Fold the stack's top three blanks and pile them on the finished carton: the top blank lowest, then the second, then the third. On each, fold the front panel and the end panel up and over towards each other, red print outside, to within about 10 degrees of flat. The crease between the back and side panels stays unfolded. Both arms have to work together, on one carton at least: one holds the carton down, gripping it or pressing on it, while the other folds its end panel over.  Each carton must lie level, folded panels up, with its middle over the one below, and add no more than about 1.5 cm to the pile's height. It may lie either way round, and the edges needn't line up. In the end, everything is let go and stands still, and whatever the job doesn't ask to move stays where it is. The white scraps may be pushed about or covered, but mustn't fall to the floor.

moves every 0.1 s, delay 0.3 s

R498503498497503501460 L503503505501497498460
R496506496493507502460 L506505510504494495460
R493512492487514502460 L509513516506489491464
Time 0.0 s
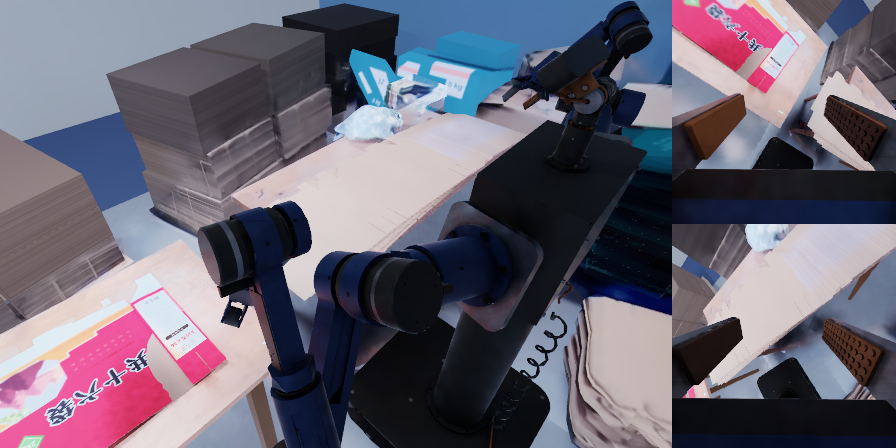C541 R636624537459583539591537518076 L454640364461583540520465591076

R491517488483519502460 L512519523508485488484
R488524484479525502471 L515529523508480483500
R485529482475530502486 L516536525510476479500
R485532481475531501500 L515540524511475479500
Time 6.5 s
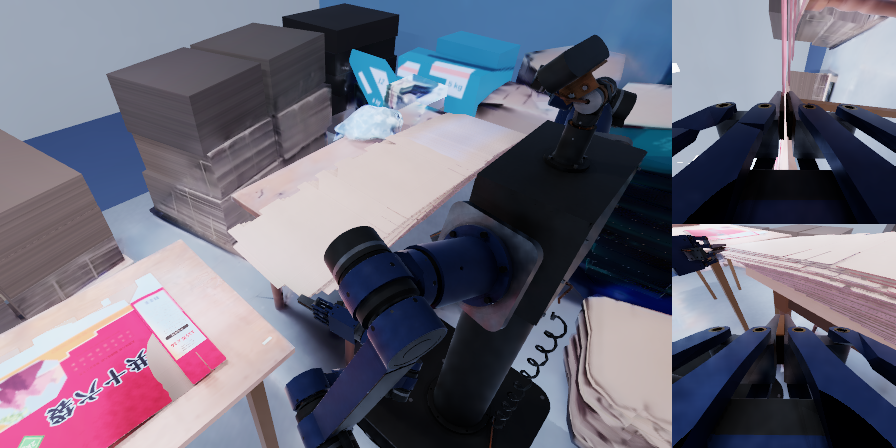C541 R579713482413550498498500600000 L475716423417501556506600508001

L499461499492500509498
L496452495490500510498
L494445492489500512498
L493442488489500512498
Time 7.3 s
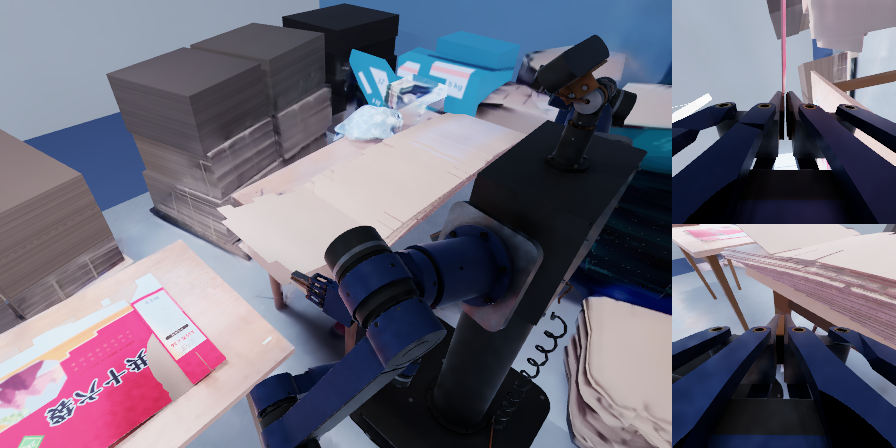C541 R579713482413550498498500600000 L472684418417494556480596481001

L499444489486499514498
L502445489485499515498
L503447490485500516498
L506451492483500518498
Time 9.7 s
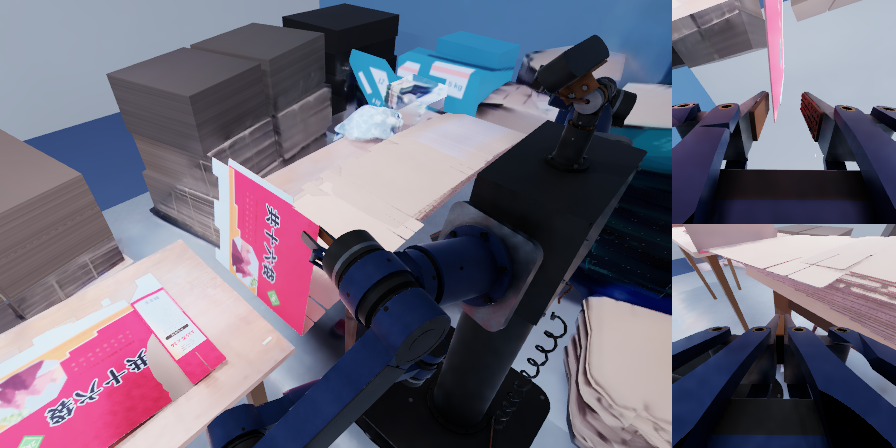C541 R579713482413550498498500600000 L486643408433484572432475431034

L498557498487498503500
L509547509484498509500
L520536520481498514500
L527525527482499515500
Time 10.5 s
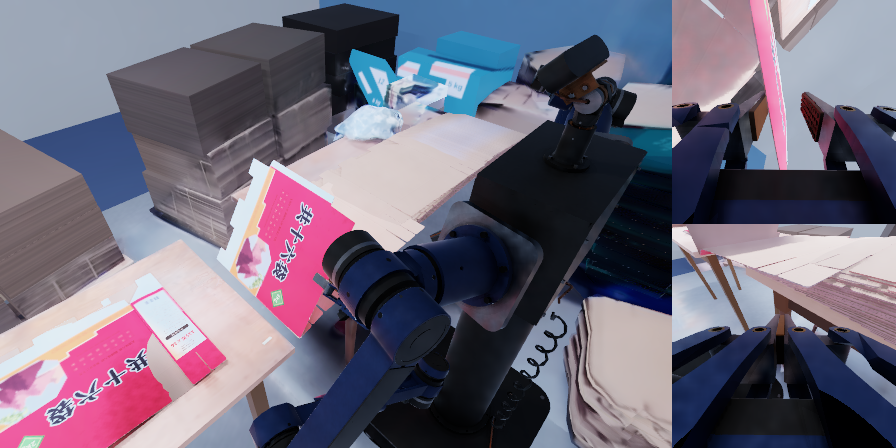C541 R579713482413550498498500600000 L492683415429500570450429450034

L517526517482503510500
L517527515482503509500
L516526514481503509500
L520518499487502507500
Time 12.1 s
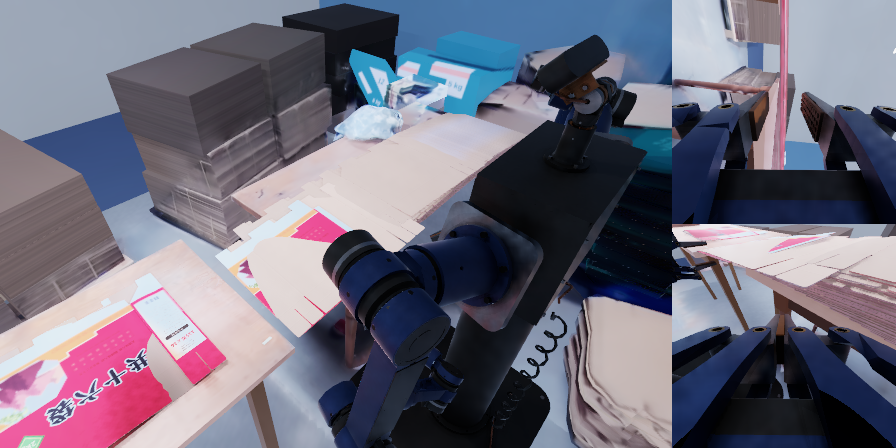C541 R579713482413550498498500600000 L509714429431501573492401494034

hold
L500500500500500500465
L500500500500500500465
L500500500501500500478
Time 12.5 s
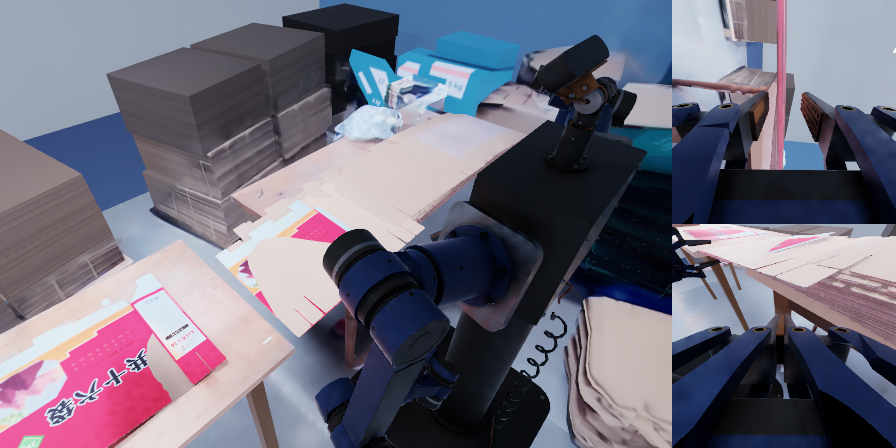C541 R579713482413550498498500600000 L508713430431501573492401493034

hold
hold
hold
hold
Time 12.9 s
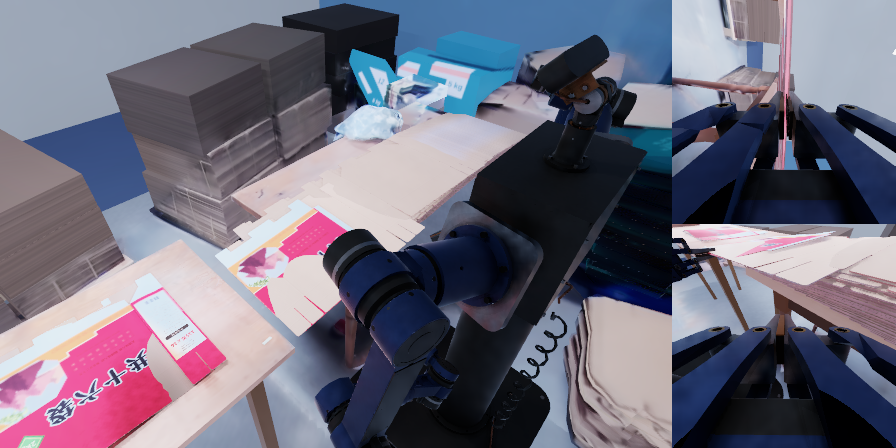C541 R579713482413550498498500600000 L508713430431501573491401493002

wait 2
R491499500
R483499500
R470494500
R462490501
R474472501
R488458501
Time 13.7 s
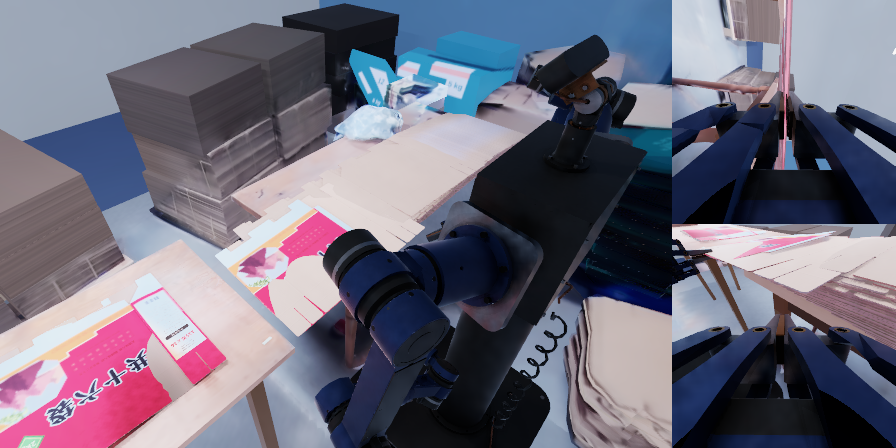C541 R574712482414550498498500600000 L507713430431500573492401493002

R486460494
R478463488
R471476479
R465486474
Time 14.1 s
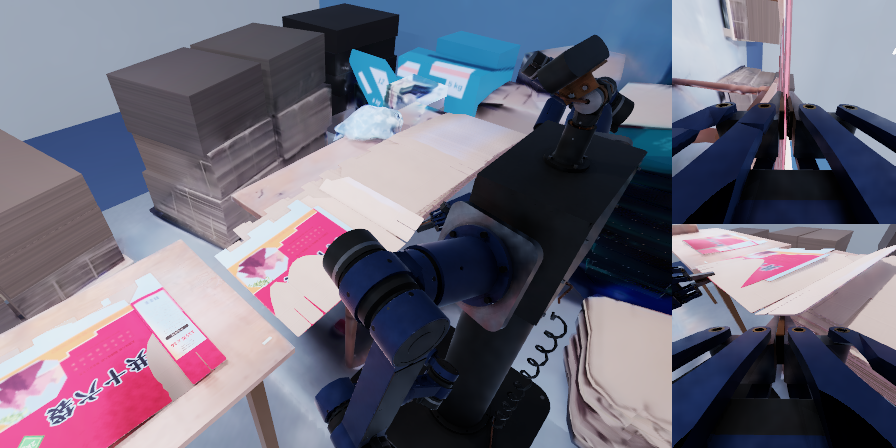C541 R564701482414551498498500600000 L507713430431500573492401493002

R465501471
R466514472
R475520477
R484524482
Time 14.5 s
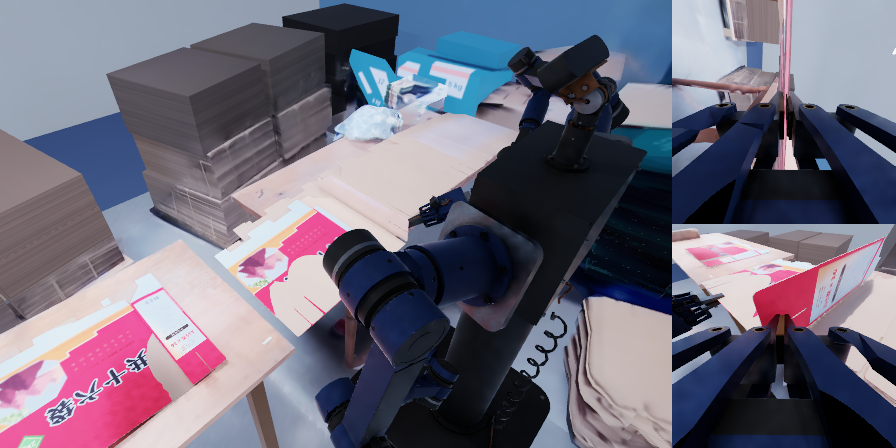C541 R552693474414550499499500600000 L507713430431500573492401493002

R491522489
R494517492
R497509496
R500502498
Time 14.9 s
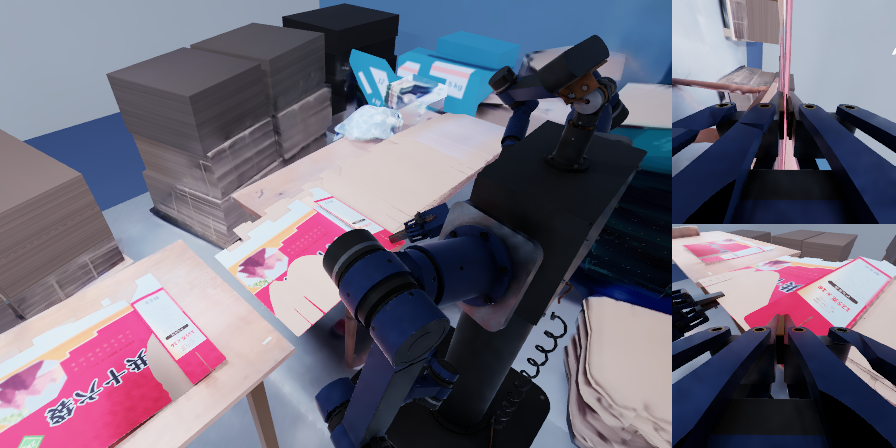C541 R542701467413550499498500600000 L507713430431500573492401493002

hold
hold
R507494500
R514488499
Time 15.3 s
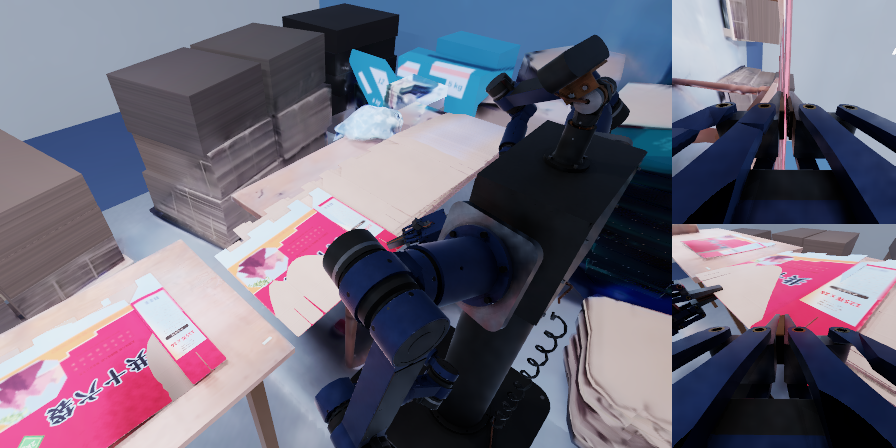C541 R541705465413550498498500600000 L507713430431500573492401493002

R526481500 L499492499499500501498
R536475501 L498483497498500503498
R544488510 L489472490498500504498
R547501518 L479463484497500504498
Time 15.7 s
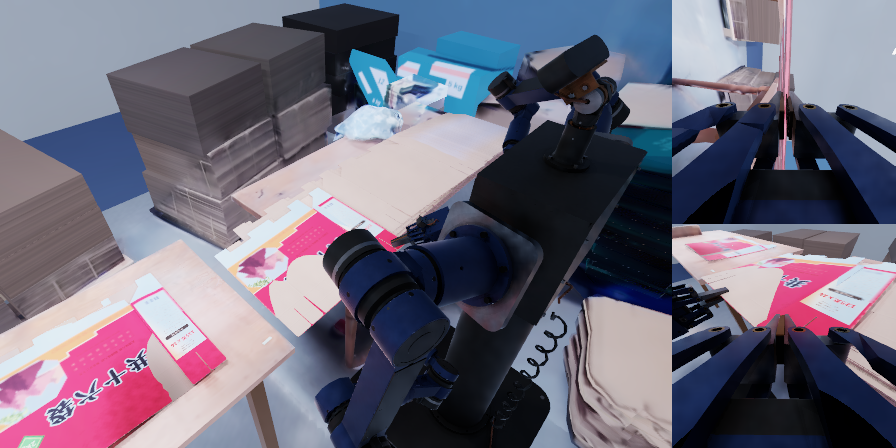C541 R545701464413550498498500600000 L507713430431500573492401493002

R546514523 L461474472498500503498
R544521524 L448489462
R536531525 L442496458
R528539522 L442499458
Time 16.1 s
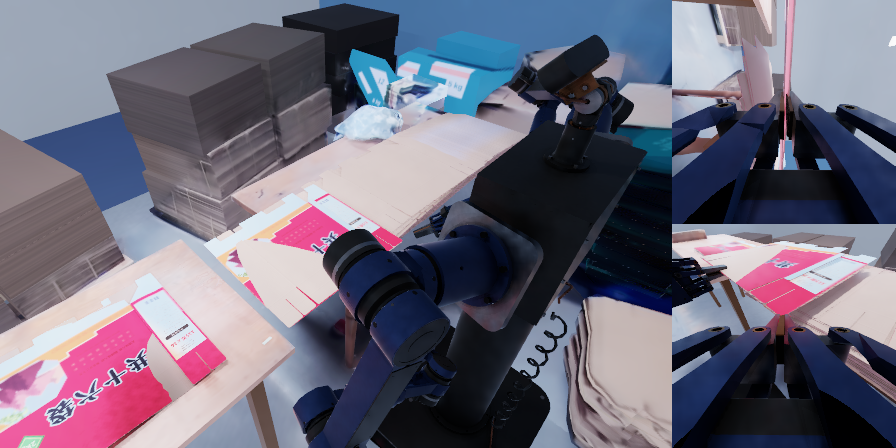C541 R561696468413549498498500600000 L503702427431500573498400497002

R518530515 L442500458499499501498
R511521511 L440500457
R505511505 L442500458
R502503501 L442500458
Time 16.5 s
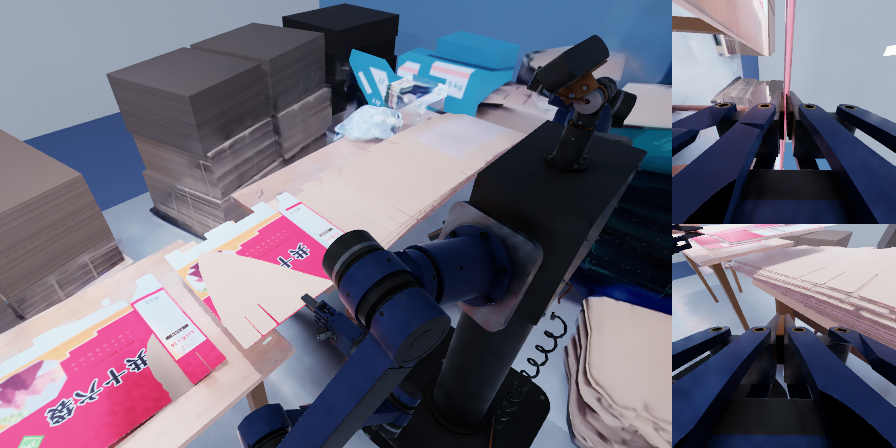C541 R576709478413550498498500600000 L477699407431499573498400497002

L442499458
L442499458498499501498
L442500457
L441499457
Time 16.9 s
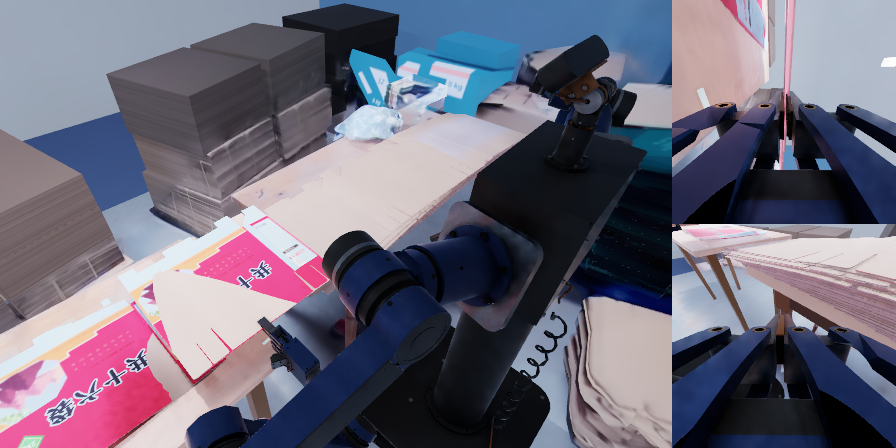C541 R578713481413550499498500600000 L452699389431499572498400497002

L441499458
L442498458
L443499458
L443500458
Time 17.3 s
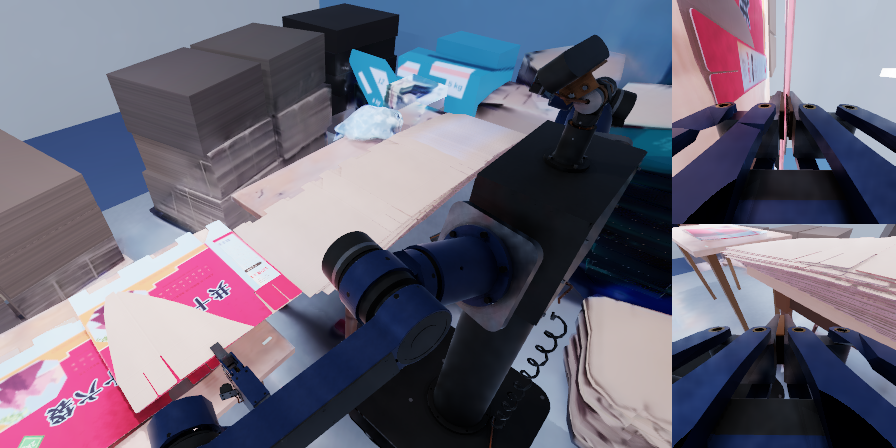C541 R578713481413550499498500600000 L428699371430500572498400498002

L449505461498499500498
L454511463497499499498
L463516467497500498498
L472520472497500497498
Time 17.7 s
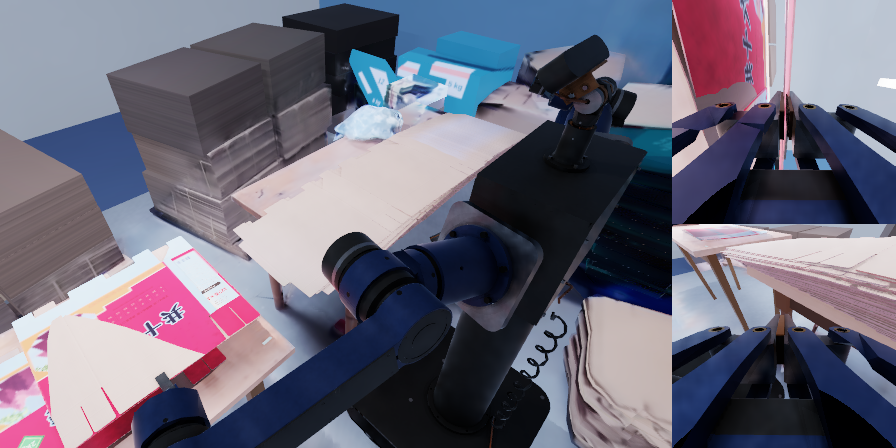C541 R578713481413550499498500600000 L403700353430501572498400499002

L480516480498500498498
L486511486498500499498
L494506493
L499501498
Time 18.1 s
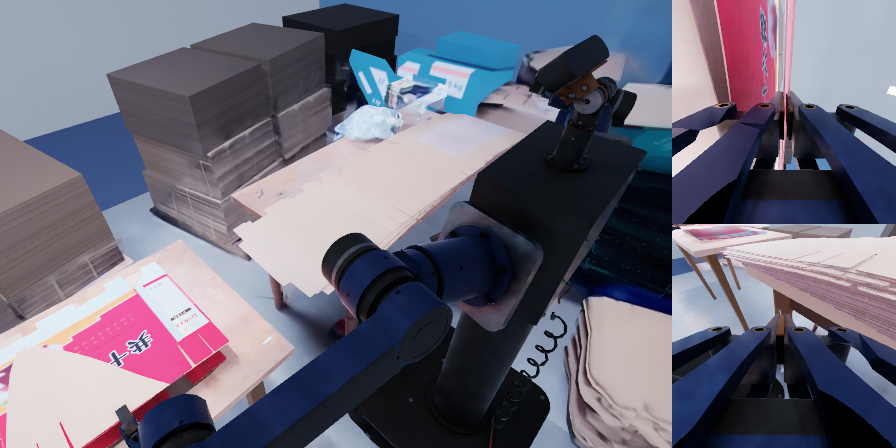C541 R578713481413550499498500600000 L388707339430506571494400503002

hold
hold
L499497501497500497528
L499493501494500494528
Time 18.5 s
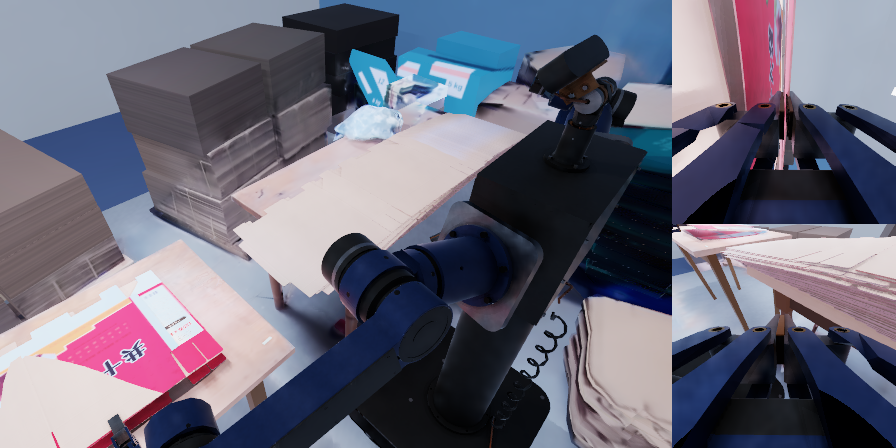C541 R578713481413550499498500600000 L385709337430508571494400505002

L498493500490501492522
L498494501486501489505
L500499498486500489500
L503504494488500490500
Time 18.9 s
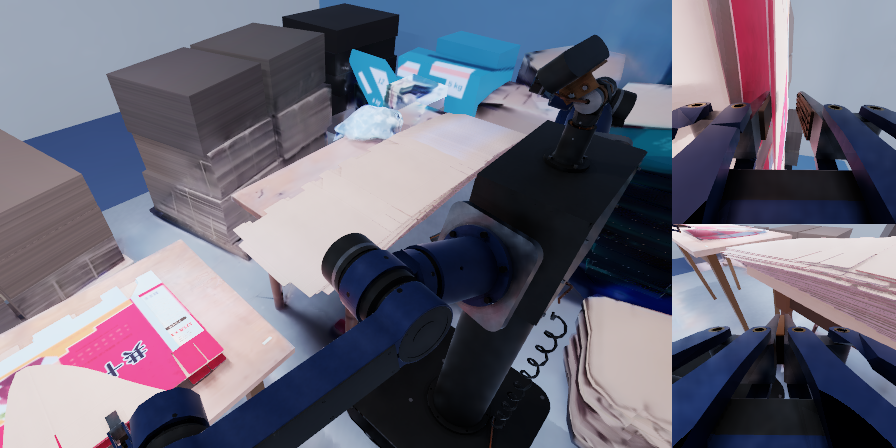C541 R578713481413550499498500600000 L386708336431518570487402512026

L510503487493500493500
L516498483
L520490479501500501500
L522483476502500502500
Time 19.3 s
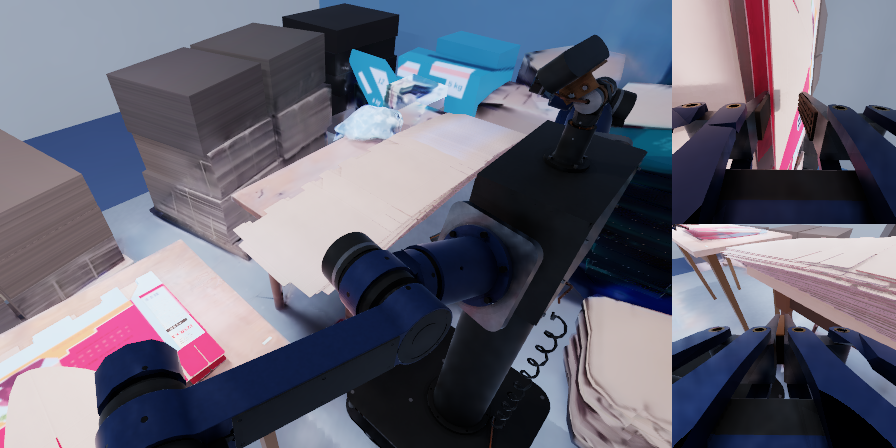C541 R578713481413550499498500600000 L387709335436541565471409530028

L517486480501500502500
L512490486501500501500
L506495493
L501499498
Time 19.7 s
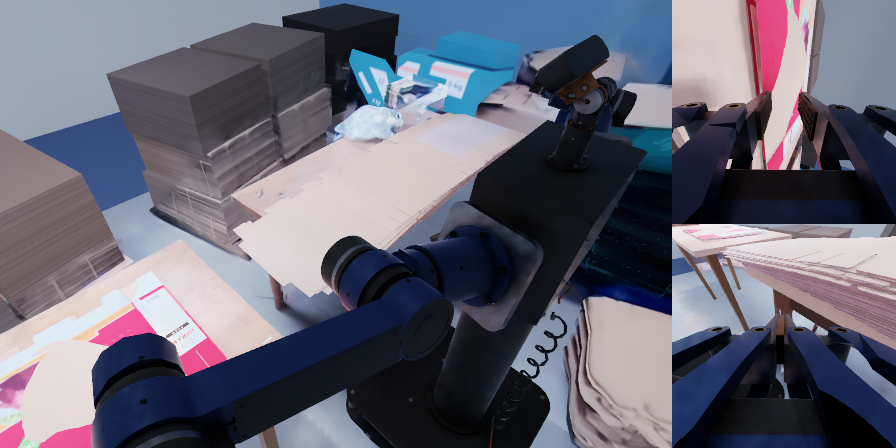C541 R578713481413550499498500600000 L395704327436539566473408528028

hold
hold
hold
L505500503503498498500
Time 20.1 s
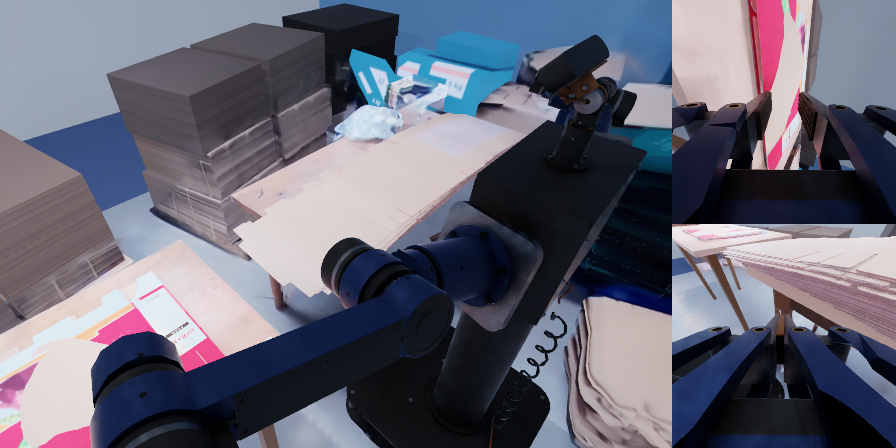C541 R578713481413550499498500600000 L398702324436538566473408527028

L509499506506497496500
L516498512511496492500
L522497517516494488500
L531496522522491484500
L538494527526490481500
L543495531529489479500
